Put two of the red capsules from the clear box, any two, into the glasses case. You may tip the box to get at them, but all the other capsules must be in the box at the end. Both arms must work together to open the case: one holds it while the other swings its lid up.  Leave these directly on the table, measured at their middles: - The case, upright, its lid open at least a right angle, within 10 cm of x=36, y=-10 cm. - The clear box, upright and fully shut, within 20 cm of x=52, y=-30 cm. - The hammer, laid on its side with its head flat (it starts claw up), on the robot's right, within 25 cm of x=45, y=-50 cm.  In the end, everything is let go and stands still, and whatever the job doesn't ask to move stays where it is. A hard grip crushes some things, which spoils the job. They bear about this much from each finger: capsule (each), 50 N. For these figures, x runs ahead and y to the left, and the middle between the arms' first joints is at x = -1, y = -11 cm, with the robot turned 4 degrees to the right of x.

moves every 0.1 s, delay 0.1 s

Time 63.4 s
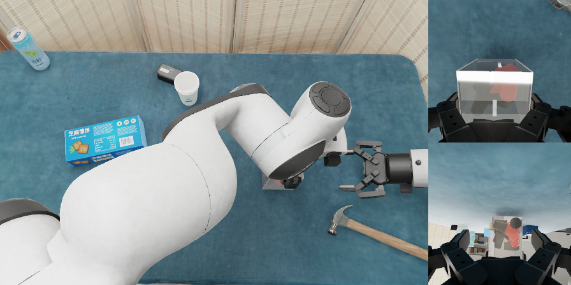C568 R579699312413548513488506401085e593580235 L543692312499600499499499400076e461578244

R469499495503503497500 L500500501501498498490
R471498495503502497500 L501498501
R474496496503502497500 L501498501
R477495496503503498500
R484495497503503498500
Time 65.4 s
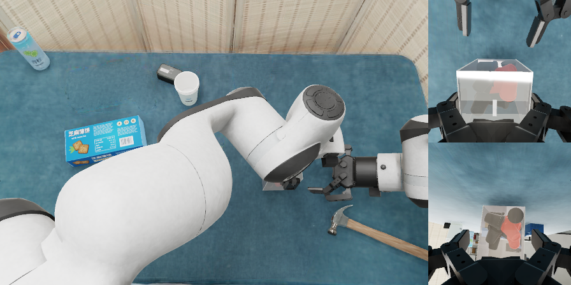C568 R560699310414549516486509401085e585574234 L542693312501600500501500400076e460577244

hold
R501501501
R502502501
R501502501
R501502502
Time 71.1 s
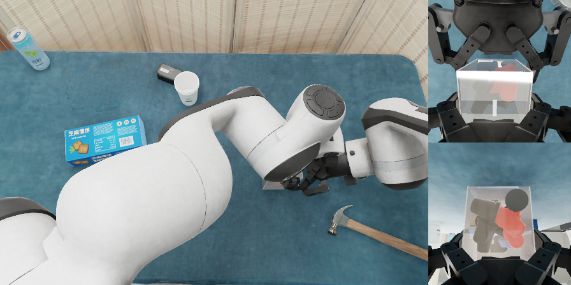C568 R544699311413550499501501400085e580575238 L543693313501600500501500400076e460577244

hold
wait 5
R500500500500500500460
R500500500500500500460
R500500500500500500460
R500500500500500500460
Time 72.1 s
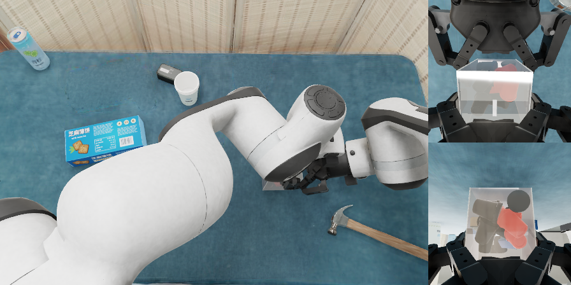C568 R544699311414550499501500400075e580575239 L543693312500600500501500400076e460577244

R500500500500500500460
R500500500500500500460
hold
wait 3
L499499501500500500514
L500499501500500500509
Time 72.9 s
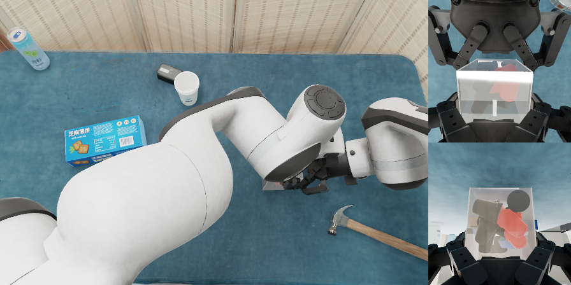C568 R544699311414550499501500400075e580575239 L543693312500600500501500400076e460577244

L500499501500500500509
L500499501500500500506
L499502499
L499504498
L499505497
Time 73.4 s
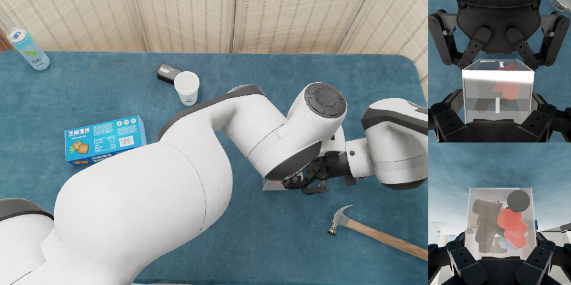C568 R544700311414550499501500400075e580575239 L543692313501600500500500400085e460577244

L499505497
L499505497
L499504498
L499504498
L501501500493499500500
L502498502486499500500
L503493510488499500500
L505491518492500499500
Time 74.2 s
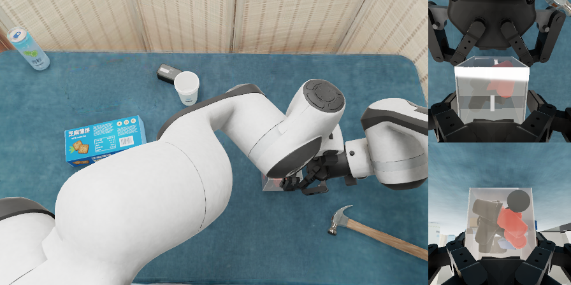C568 R544700311414550499502500400075e580575239 L541692311499600493501493400085e460578244

L507486518496500498500
L507482515498500498500
R499500498 L506474517501500498500
R498500496 L506468519503500497500
R498501496 L505461527507500497500
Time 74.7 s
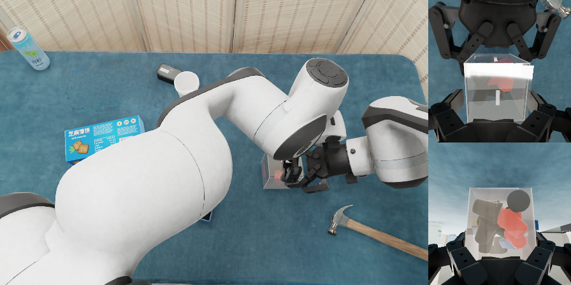C568 R545699312414551499501501400075e580575239 L541687314498599488501488401085e461579246

R497501496 L504456535511500497500
R496500495 L503459546514499497500
R495500495 L500465554516500498500
R496500496 L498478544513500500500
R498499499 L499488544514501501500
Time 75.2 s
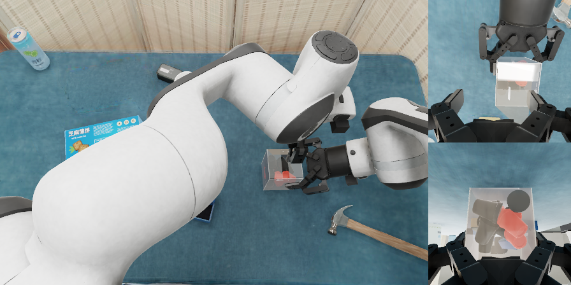C568 R544700311414551499501500400075e580575239 L543674324501600498502498400085e460577244

R500498501 L501494547516501501500
R501498502 L503497539513501501500
R501498502 L504503541517500501500
R501498502 L504508544521500501500
R501498502 L505508536518500501500
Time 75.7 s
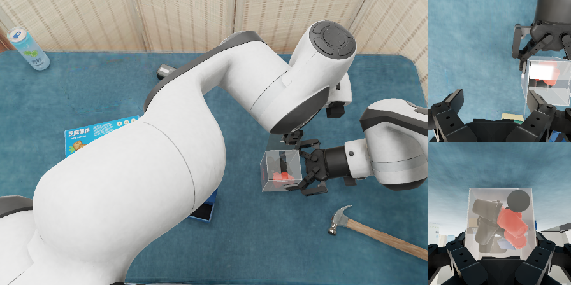C568 R544700311414550499502500400075e580575239 L541672337501599513501513401085e460578245

R501498502 L504506522512500501500
R501498502 L497489507507499501465
R501498502 L491472500505499501465
R501498502 L485458496505499501466
R501498502 L484461494504499501481
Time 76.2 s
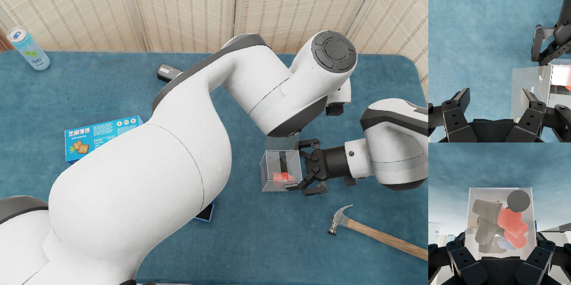C568 R544700311414551499502500400075e580575239 L542672342501597522501522403061e461579245

R501498501 L470467489502496501500
L459475485500494501500
L450480482498492500500
L460486484498493500500
L458491484498492499500
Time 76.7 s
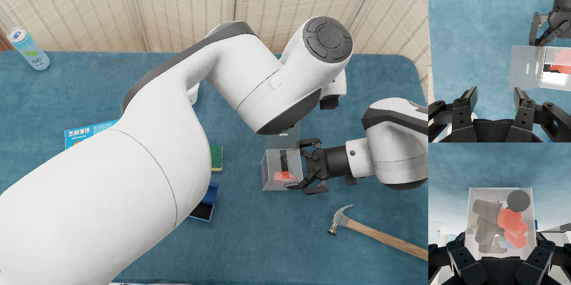C568 R544699311414551499501501400075e580575238 L533662339499597523505523403050e456571239

L457496483497490498500
L452500482497489498500
L461499486498491498500
L459498487499491498500
L458498486498490497500
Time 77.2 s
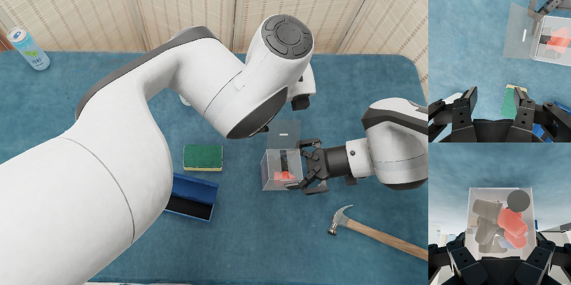C568 R544699311414550499501501400075e580575238 L519663335497598518515518403050e450565234

L454499485498488497500
L462498488499491497500
L461498488499490498500
L459498486499490498500
L455499485499489497500
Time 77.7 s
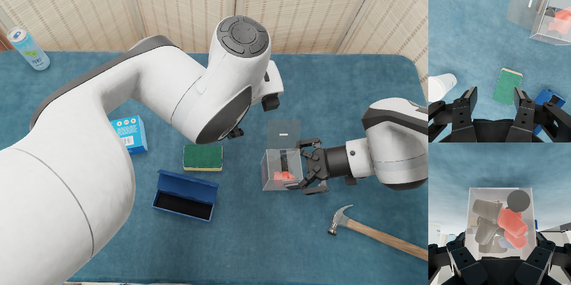C568 R544699311414550499501501400075e580575238 L504664331497599513526513404050e445561229

L463498488500491498500
L461497487499491498500
L460498486499490498500
L455499486498489497500
L463498488499492498500
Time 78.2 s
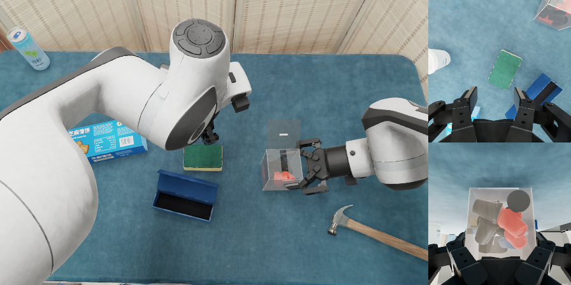C568 R544699311414550499501501400075e580575238 L490665327497600508537508408050e440557225

L461498488499492498500
L460498487499492498500
L458499486499491498500
L464498488499493498500
L467497489499494498500
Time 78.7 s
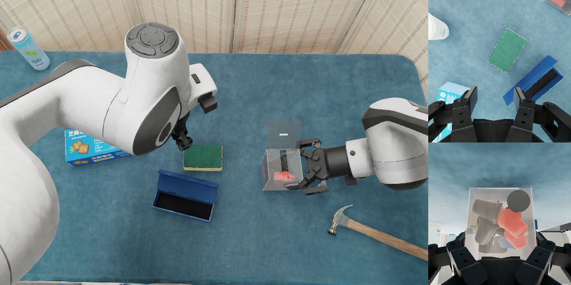C568 R544699311414550499501501400075e580575238 L475667324498600503549504413050e437555221

L472497490500495498500
L475497491500496499500
L478497491500496499500
L481497492500497499500
L484496493
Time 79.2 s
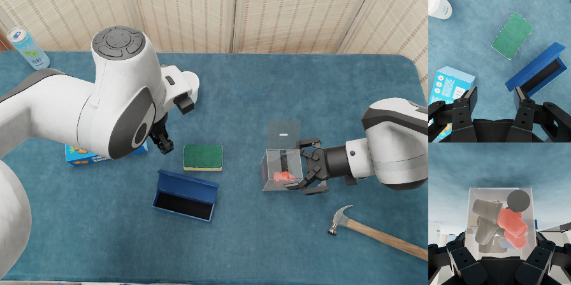C568 R544699311414550499501500400075e580575238 L466668321499600501555501416050e434554218

L486496493500498499500
L487495493
L487495493500498499500
L487495493
L489495494
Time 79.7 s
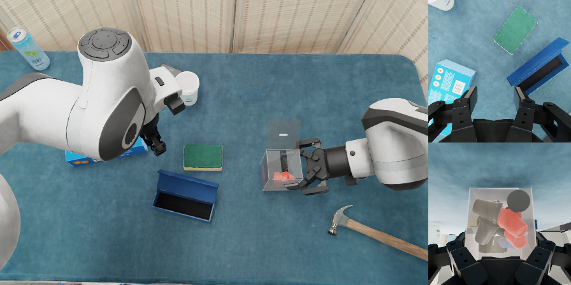C568 R544699311414550499501500400075e580575238 L462668320500600500558500418050e433554217

L491495494
L494495495
L496495495
L496495496
L496495496
L496495496
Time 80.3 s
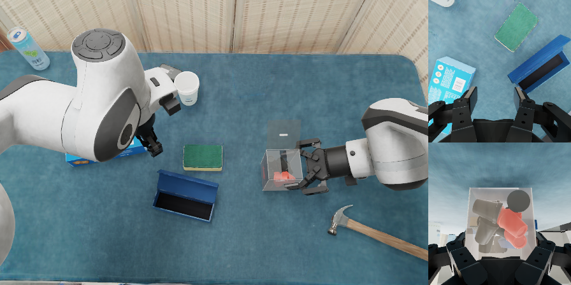C568 R544699311414550499501500400075e580575238 L460668320500600499558499419050e433553216

L498496497
L500498498
hold
hold
L501502501
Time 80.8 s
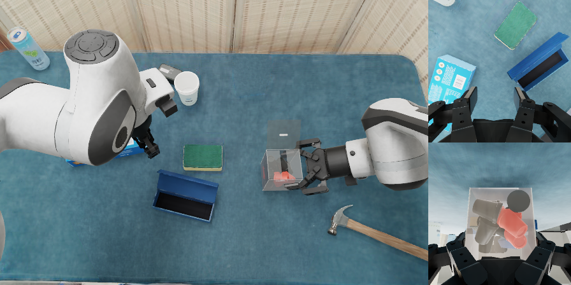C568 R544699311414550499501500400075e580575238 L460667318500600500558500418050e432553214

L500501502
L500501502
L500501502
L501501502
L501501502
L501501502
L501501502
L501501502
L501501502
L501501502
L501501502
L501501502
L501501502
L501501502
R503498503500500492490 L501501502
R505495505500500484490
R507491506499500477490
R507486504499499472490
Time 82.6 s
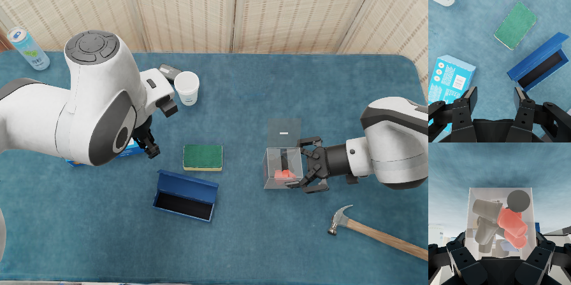C568 R545699313417555501499501400075e578573237 L460667318500600500558500418050e432553214

R507484501499498470490
R508485500499498469490
R510488499499498470490
R512492499499499470490
R513495500499499471490
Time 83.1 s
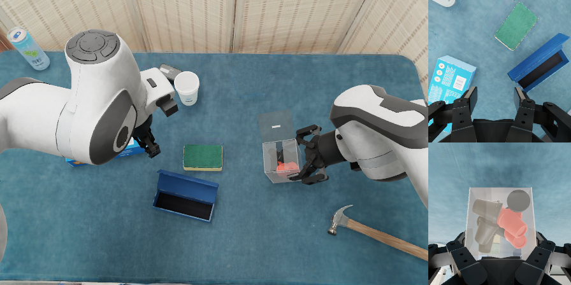C568 R547695316440580501500501400075e567564231 L460667319500600500558500418050e433553214

R513497502499499471490
R512498503500499471490
R511498505500499471490
R511499505501499471490
R510499506501499472490
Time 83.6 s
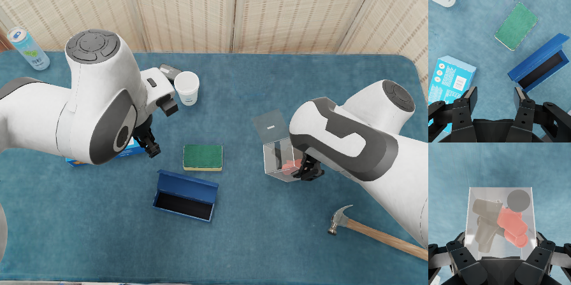C568 R550695317472596499501499400075e559561228 L460667319500600500558500418050e433553214

R510499507502499472490
R510499508502499473490
R510500509502499473490
R510502510502499473490
R509504512502499473490
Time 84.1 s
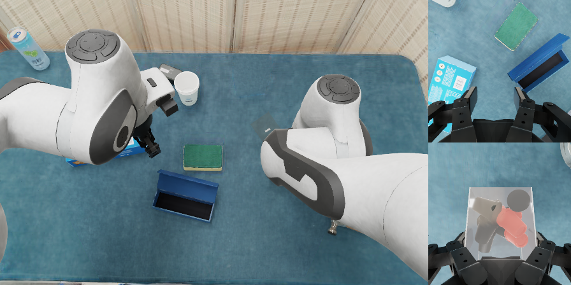C568 R553696319507600499501499400075e552561228 L460667319500600500558500418050e433553214

R509507513501498473490
R509510515500498472490
R510512519500499472490
R508509520501499479490
R505505520501499478490
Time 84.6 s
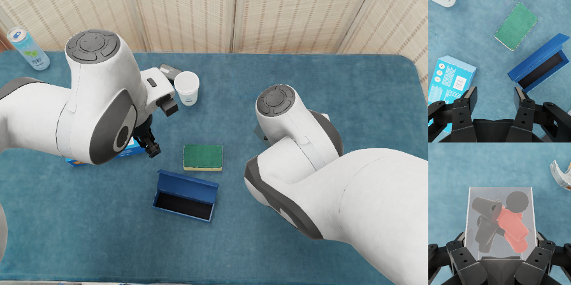C568 R555699319537593500501500400075e545563231 L460667319500600500558500418050e433553214

R504500519501498476490
R500492517501498472490
R494487517501498471490
R494489517502498478490
R497492518502498485490
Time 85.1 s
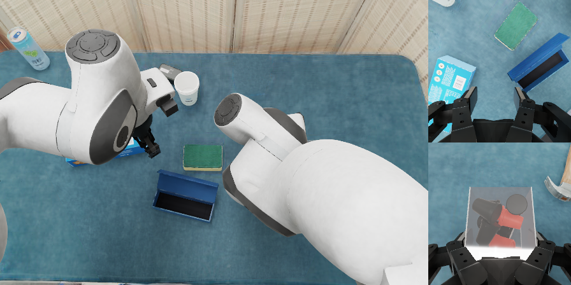C568 R554698319561579499501498400075e538567235 L460667319500600500558500418050e433553214

R503495518502498491490
R509496517502498494490
R509495516503498494490
R507496515502498495490
R502498512502499496490
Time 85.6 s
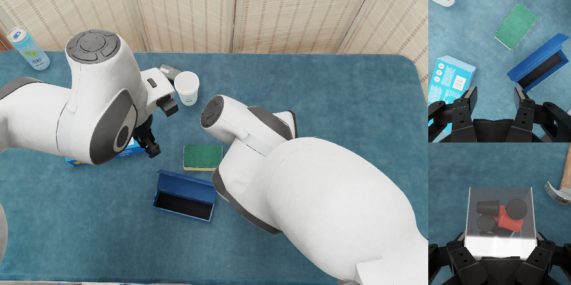C568 R554697321566575500502499400075e534569236 L460667319500600500558500418050e433553214

R499500508501499497490
R498501504
R498501501
hold
R501498499
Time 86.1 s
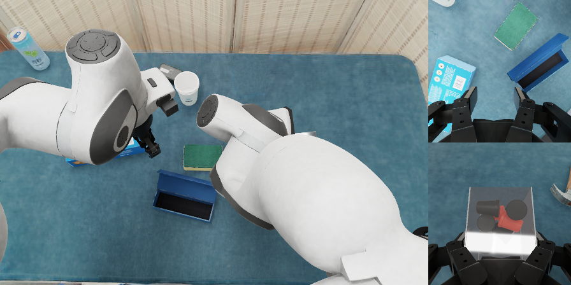C568 R553697324569573502503500400075e533570238 L460667319500600500558500418050e433553214

R502498499
R502498499
R501498499
hold
R499499499
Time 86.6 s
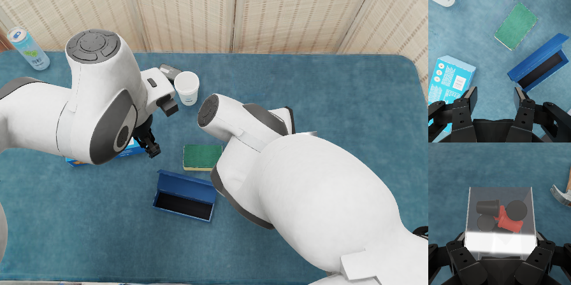C568 R554697324569573502502501400075e533570238 L460667319500600500558500418050e433553214

R499499499
R499499499
R499499499
R499499499
R499499499
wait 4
R500500498
R501500498
R501500498
R501500498
R501500498
hold
hold
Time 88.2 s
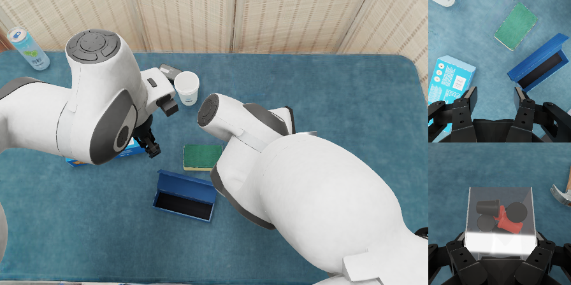C568 R554697324569573502502501400075e533570237 L460667319500600500558500418050e433553214

hold
hold
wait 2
R503505500500500507490
R507509500500500515490
R511511500500501521490
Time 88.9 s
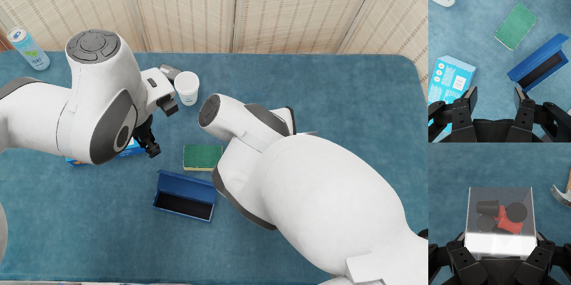C568 R554697324567574503503500400075e534570237 L460667319500600500558500418050e433553214

R515509498500502525490
R520501496500502525490
R523495495501501525490
R521492495501501523490 L514504497500494500506
R519492495501501522490 L528507495500488500506
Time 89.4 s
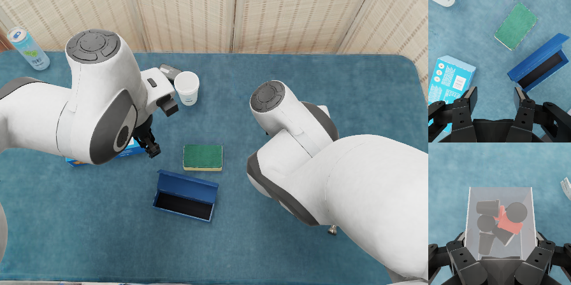C568 R562699324543590501504500400075e545566235 L460667319500600500559500419050e433553215

R515493495501502519490 L537510494500486500506
R513495497501502518490 L544513494500484500500
R513497498501502518490 L546516496500483500500
R513498499501501517490 L543516499501484500500
R515498500502501517490 L543516501502484500500
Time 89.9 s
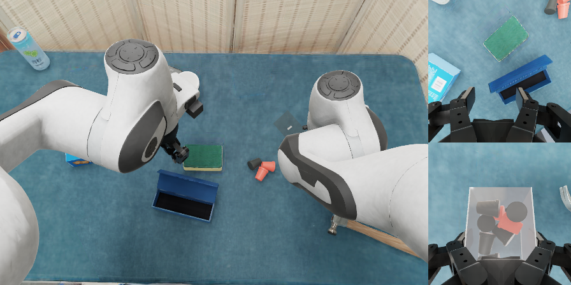C568 R571696322520598500503499400075e554562230 L474669315500600499574499432056e435553216

R517498500502502517490 L543517501502483500500
R516498501502502516490 L540515502502484500500
R517498501502502517490 L542516502502484501500
R517498502501502518490 L543516502502484501500
R515497503500502517490 L541515503502485501500
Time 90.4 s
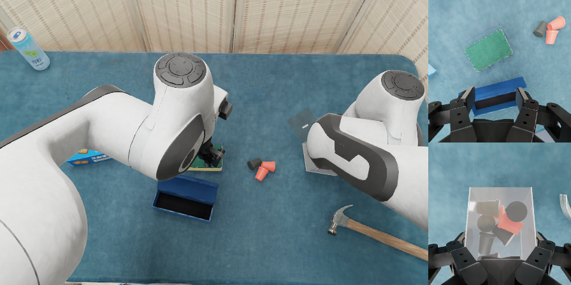C568 R578695321499600501503501400075e561562229 L490674312501600498587498452056e440556220

R516497505500502517490 L542516503502485501500
R516498507500502518490 L542516503503484502500
R515500509500501518490 L540516504503485502500
R510503511500501513490 L542518504503486501500
R505507513500502508490 L543520504503486501500
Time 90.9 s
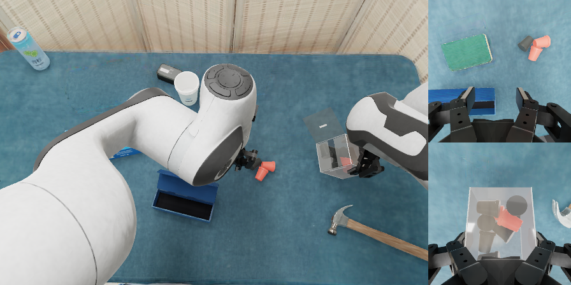C568 R586692318480598500503501400075e567562227 L506678309501600498596499473056e446559225

R498509514500502505490 L544522504503486501500
R494509514500501504490 L543527505503489501500
R494508513500501504490 L542532507503491501500
R497507513500502504490 L538534508503494501500
R499506511500502503490 L528528510503496501500
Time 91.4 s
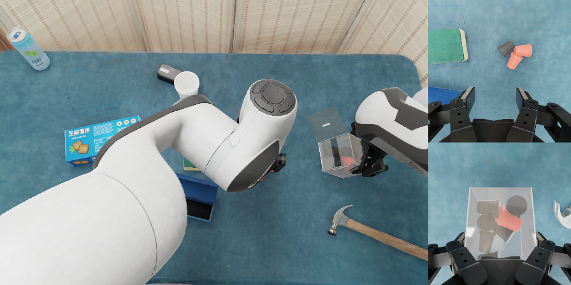C568 R586693319477597500503501400075e569563228 L522685307500600498599500490056e453564231

R501505508 L521526511503498500500
R501503504 L516523512503500500500
L514520512503501500500
R501499498 L512518511504501500500
R501497497 L512516510504501500500
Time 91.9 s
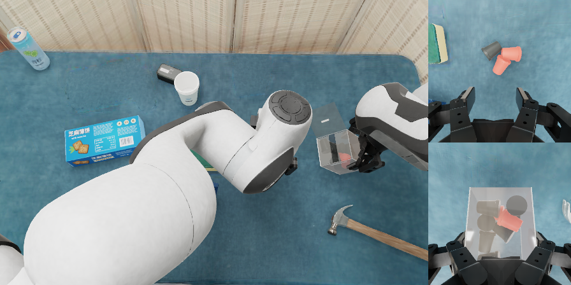C568 R586695322474597501501501400075e570565231 L529694307500600497600499493056e459570236

R500497497 L510514509504501501500
R499497498 L509512509503501501500
R499497498 L509511509504501500500
R499497498 L508511509504501500500
R499497498 L508512509504502500500
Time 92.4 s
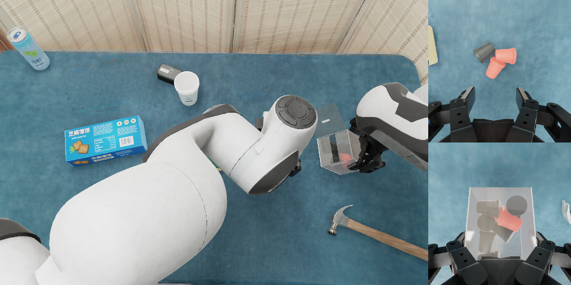C568 R586695322474597500501501400075e570565231 L532698308500600497600500494056e461573238

R499497498 L506510509503502500500
R499498497 L505507509503501500500
R499499497 L504505509503501500500
R499500497 L503503509504501500500
R499501497 L502503508504501500500
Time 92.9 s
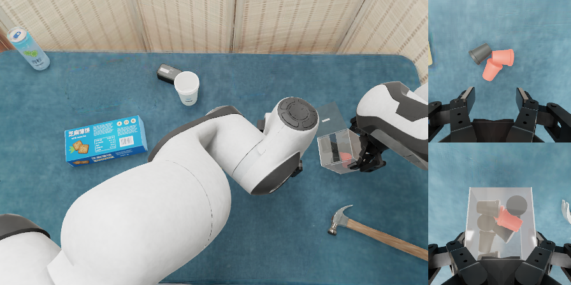C568 R586694322474597501502501400075e570565231 L533700308500600497600500494056e462574239

R499501497 L502503508503502500500
R500501498 L502503506
L502503504
L501502503
hold
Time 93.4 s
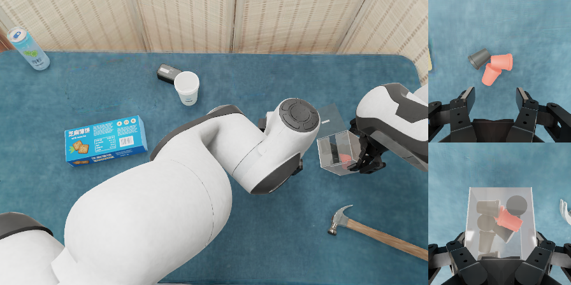C568 R586694321474597500502501400075e569565231 L534700310500600500600500492056e463575240

hold
hold
hold
L497500503500492500500
L495502507500484500500
L493503511500478500500
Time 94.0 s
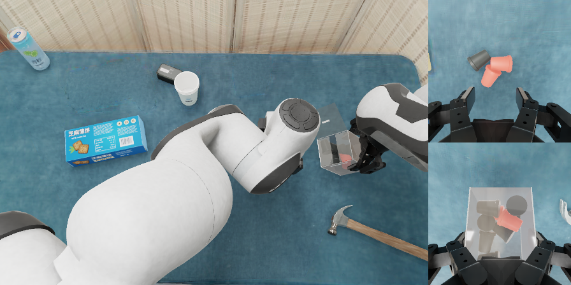C568 R586694321474597500502501400075e569565230 L534701311500600500600500496056e463575240

L492504513500476500500
L494505513500475500500
L496505511499475499500
L498505510499475499500
L499504509498474498500
